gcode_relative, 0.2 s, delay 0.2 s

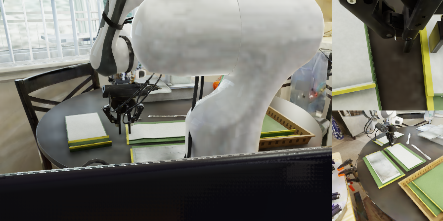R 551 142 19, 0 -1 -100, 1 -100 1, 27. Camera -407 143 433, 93 -14 -34, -15 -99 0

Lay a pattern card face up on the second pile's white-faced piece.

G91 G1 X3.3 Y-3.1 Z8.7 A-5.8 B-3.7 C3.9 S36.1
